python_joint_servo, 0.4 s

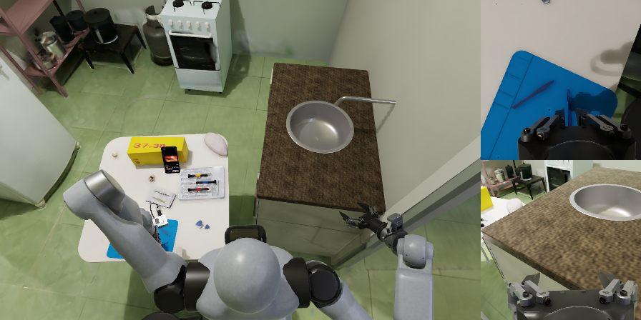R joints -132 50 109 123 51 -34 -56, 294 -435 242, 74 34 -58, 41 -91 -1, 90. L joints 98 60 -3 -126 -70 3 7, 241 385 36, -1 -1 -100, -94 -34 1, 17. Camera -110 8 1317, 52 -1 -85, -4 -100 -2
right.servo_j([-2.298, 0.877, 1.897, 2.142, 0.897, -0.601, -0.974])
right.gripper.move(0.090)
left.servo_j([1.710, 1.042, -0.058, -2.202, -1.230, 0.046, 0.126])
left.gripper.move(0.017)

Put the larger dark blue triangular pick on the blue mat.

left.servo_j([1.690, 1.144, -0.202, -2.217, -1.241, 0.078, 0.190])
left.gripper.move(0.039)
